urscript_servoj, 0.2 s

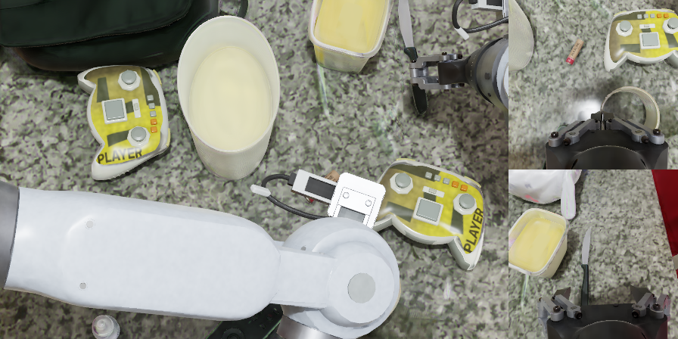R joints 17 27 -66 99 122 -30 42, 575 -311 80, 50 -2 -87, -4 -100 0, 89. L joints -31 -83 82 -106 -154 12 -66, 349 -119 60, 22 -12 -97, -50 -87 0, 4. Camera 146 1 993, 34 -6 -94, -16 -99 0
servoj([0.3034, 0.4798, -1.1571, 1.7237, 2.1340, -0.5312, 0.7345]) # right
rq_move(2) # right
servoj([-0.5339, -1.4531, 1.4392, -1.8504, -2.6872, 0.2119, -1.1435]) # left
rq_move(243) # left

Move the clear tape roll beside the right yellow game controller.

rq_move(0) # right
servoj([-0.4746, -1.4481, 1.4260, -1.8328, -2.6400, 0.2235, -1.1651]) # left
rq_move(255) # left
